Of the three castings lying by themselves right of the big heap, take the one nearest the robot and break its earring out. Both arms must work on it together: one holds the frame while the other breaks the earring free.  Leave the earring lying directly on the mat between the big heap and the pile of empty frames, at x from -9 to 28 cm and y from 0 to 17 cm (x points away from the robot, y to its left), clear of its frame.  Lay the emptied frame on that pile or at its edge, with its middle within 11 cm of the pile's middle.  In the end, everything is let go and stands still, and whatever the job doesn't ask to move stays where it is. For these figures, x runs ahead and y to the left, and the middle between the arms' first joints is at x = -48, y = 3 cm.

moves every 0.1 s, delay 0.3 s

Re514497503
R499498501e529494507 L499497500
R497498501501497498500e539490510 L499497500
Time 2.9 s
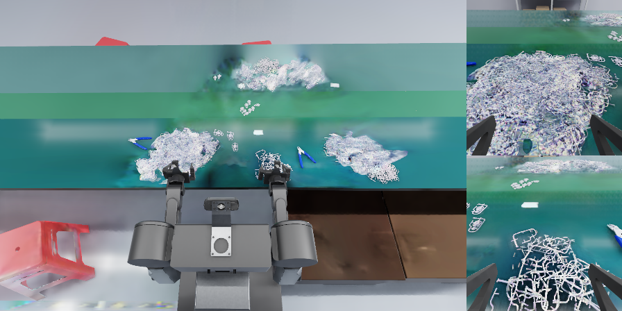C561 R543792400497538592600503503099e556788279 L432790401501535594600499499099e421788280

R498498500501498498500e539489511 L499498500
R497497501e536488514
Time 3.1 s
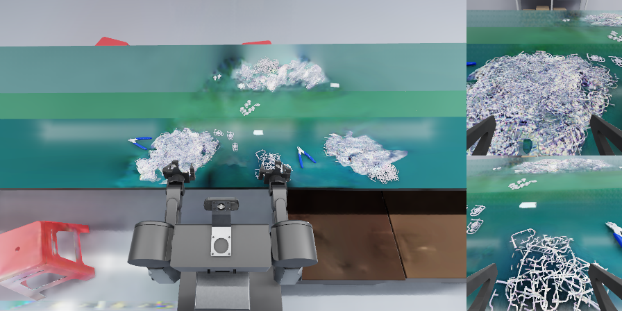C561 R543793399497539592600505501099e560787280 L432790401501535594600499499099e421788280

R495494503501497498500e535487518
R497495502e538484520
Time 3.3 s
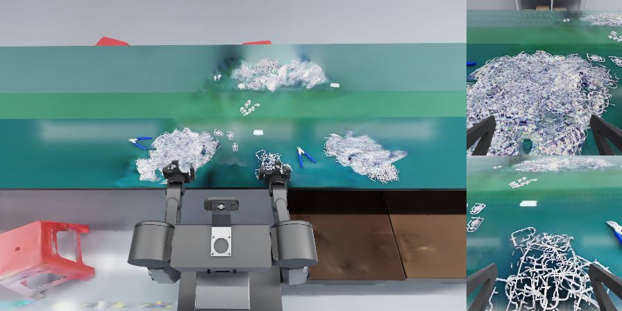C561 R544794399498539592600505500099e567785281 L432790401501535594600499499099e421788280

R500497499e540481521
R499500498e539479522
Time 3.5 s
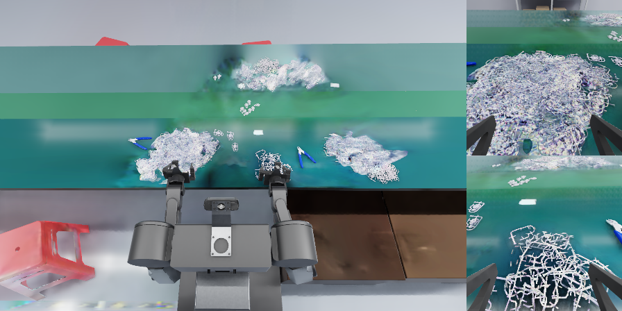C561 R542793400497539592600504502099e572783284 L432790401501535594600499499099e421788280

Re538478525
R502501499e536476527
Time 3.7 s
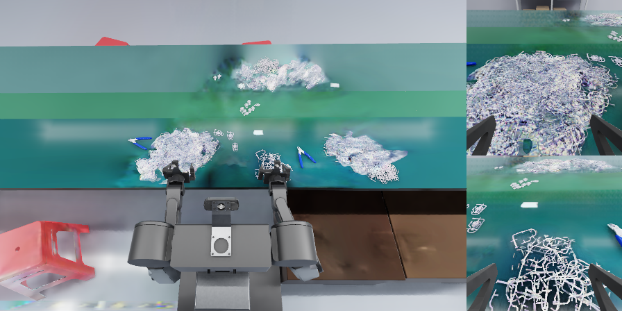C561 R543792400497538592600503502099e578781287 L432790401501535594600499499099e421788280

R503502497e535474528
R503504497e532473529
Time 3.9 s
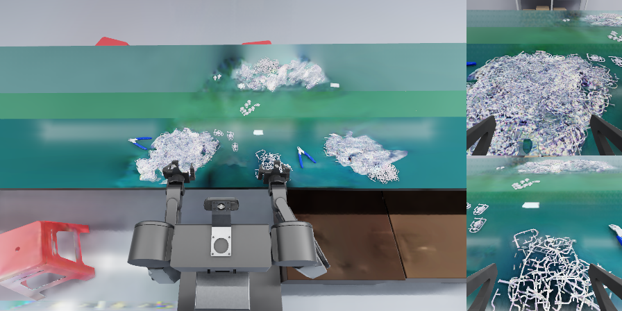C561 R542792400496538593600504503099e583778291 L432790401501535594600499499099e421788280

R502503498e530472531
R504504498e527471532
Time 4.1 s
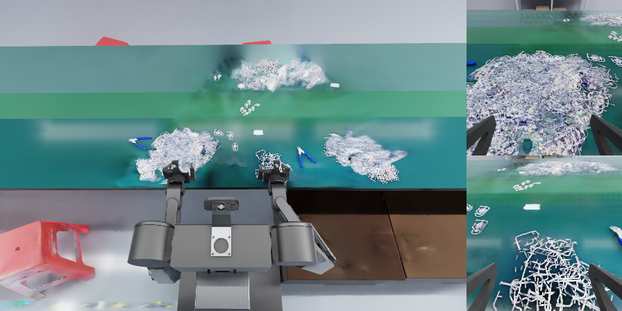C561 R542791400496537593600504503099e588774295 L432790401501535594600499499099e421788280

R506503497e526470533
R506504497
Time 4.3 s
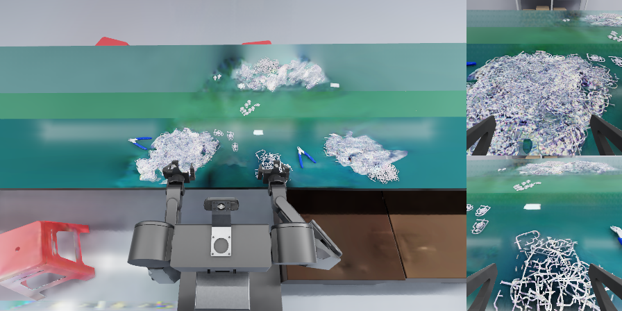C561 R541791400495537593600504504099e593771300 L432790401501535594600499499099e421788280

R505503498
R505504498
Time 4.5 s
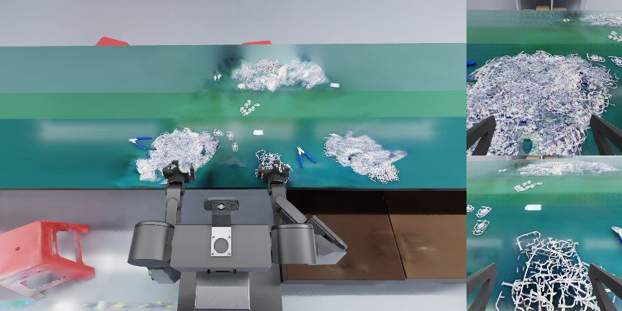C561 R541791400495537593600504504099e596767304 L432790401501535594600499499099e421788280

R504503498
R504501499
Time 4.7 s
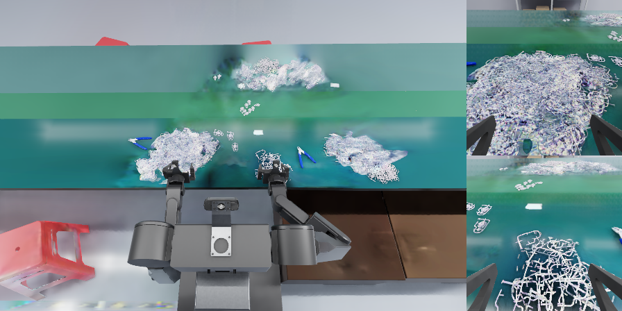C561 R541791400495538592600503504099e598765306 L432790401501535594600499499099e421788280

R503500500
hold
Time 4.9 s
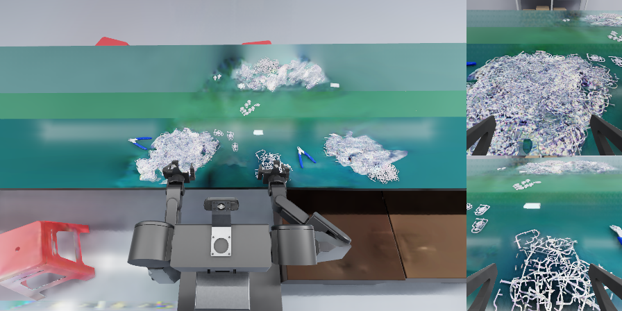C561 R542792400496538592600503503099e598764307 L432790401501535594600499499099e421788280

R490502510497501500460
R480502521495501499460
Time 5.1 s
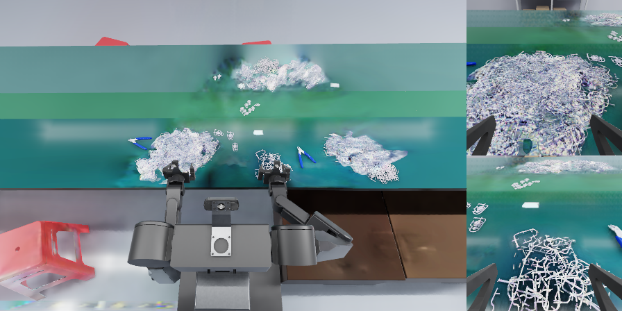C561 R542792400496538592600503503099e599764307 L432790401501535594600499499099e421788280

R473500528496500500470
R469505527494501501490
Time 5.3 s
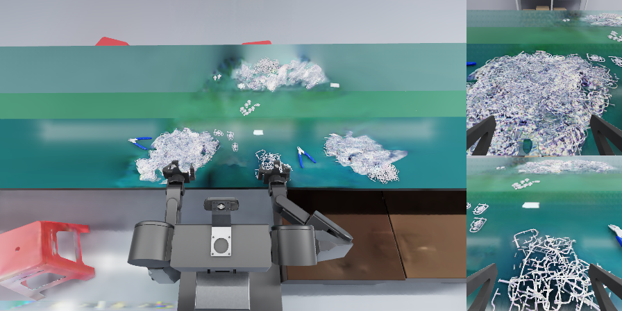C561 R542792400497541591600502502086e598763310 L432790401501535594600499499099e421788280

R472511525493502500500
R473508526495501499500
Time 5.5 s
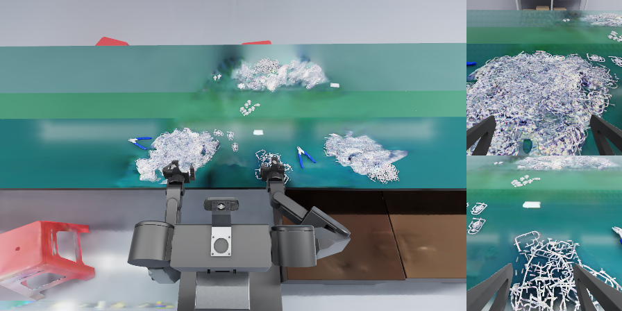C561 R537790406496542591600503503054e595764315 L432790401501535594600499499099e421788280

R473509526494501499500
R474511526493502499500
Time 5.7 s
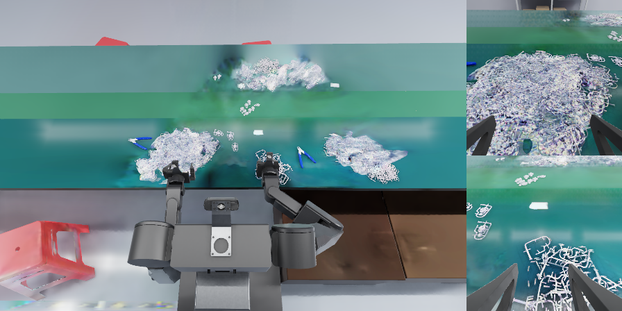C561 R532792410497547588600503502055e590765322 L432790401501535594600499499099e421788280

R474510525494502499500
R472510526494501499500
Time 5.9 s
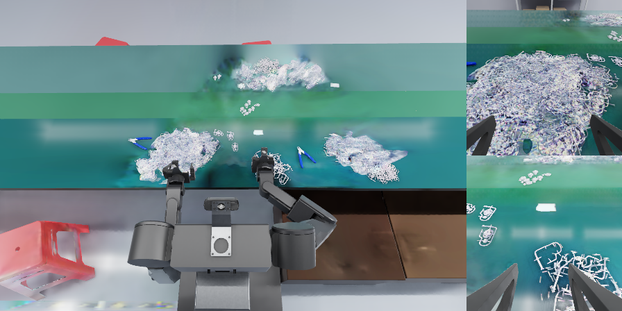C561 R527792415497550586600502502055e585765328 L432790401501535594600499499099e421788280

R472512526493501499500
R474511525493502499500
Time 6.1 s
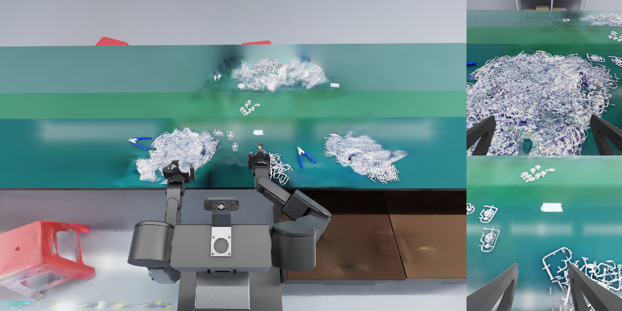C561 R523793420498554584600502501055e580764333 L432790401501535594600499499099e421788280

R472513524492501500500
R473514524492501500500
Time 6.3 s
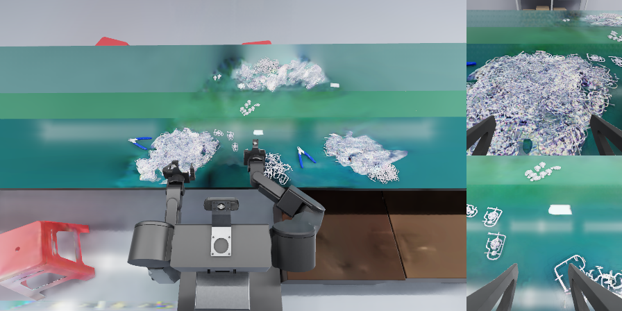C561 R518794424499557582600501500055e575764338 L432790401501535594600499499099e421788280

R476513523493502499500
R483510514496501499500
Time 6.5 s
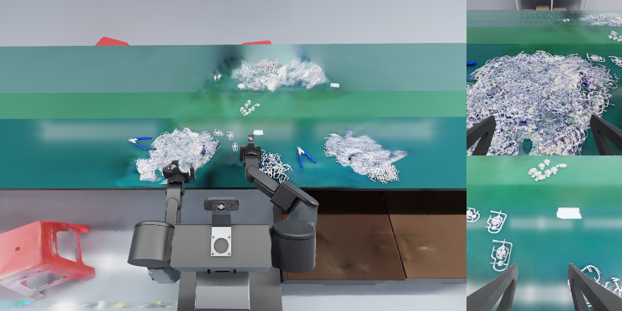C561 R513795429499560580600502500055e569763343 L432790401501535594600499499099e421788280

R485511510496501499500
R487513509495501499500
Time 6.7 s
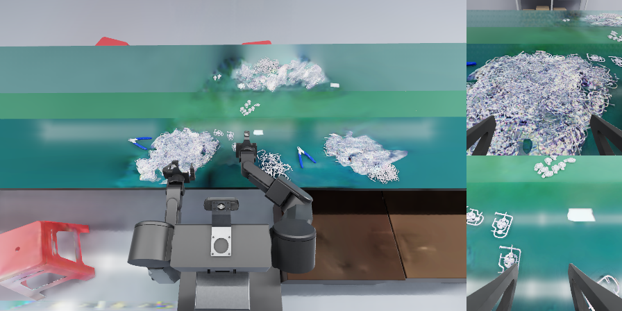C561 R509797434500563577600501499055e564761347 L432790401501535594600499499099e421788280

R484509511496501500500
R484506509497500500500
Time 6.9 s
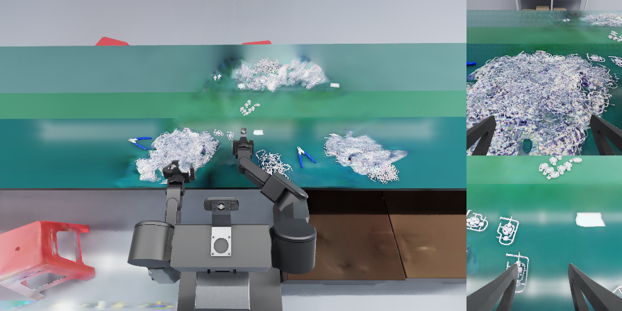C561 R507798435501565576600501499055e560760350 L432790401501535594600499499099e421788280

R489508507497500500500
R491507506497501500500
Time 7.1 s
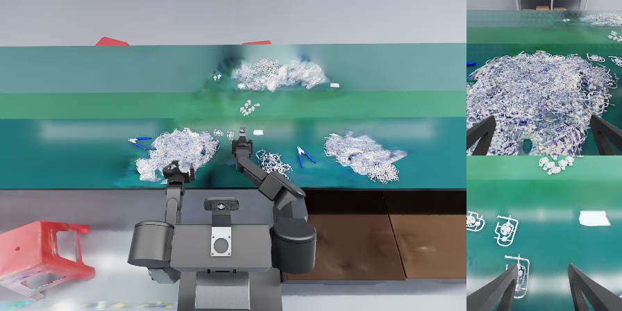C561 R505799438501566575600500498055e558759351 L432790401501535594600499499099e421788280

R491506505497501500500
R488505505
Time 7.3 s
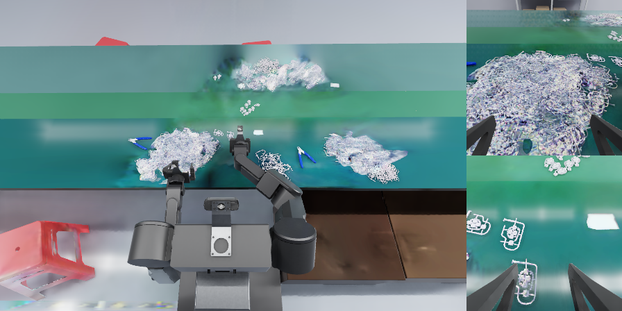C561 R503800439501567574600500499055e556759353 L432790401501535594600499499099e421788280

R489505505497501500500
R491505503
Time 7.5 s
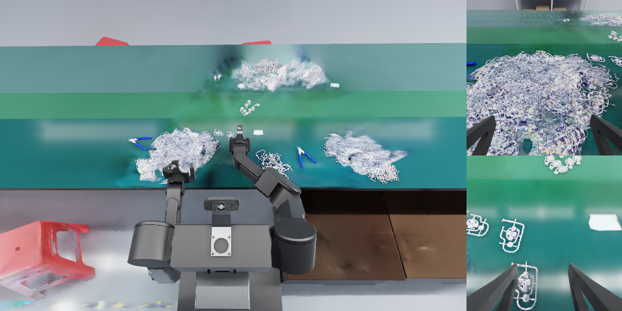C561 R503800440501568573600500498055e554758353 L432790401501535594600499499099e421788280

R492503502
R494504500
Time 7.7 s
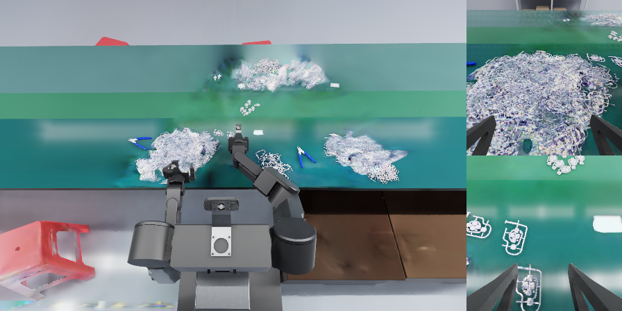C561 R502801441502569572600499498055e552757354 L432790401501535594600499499099e421788280

R494504499
R494504499
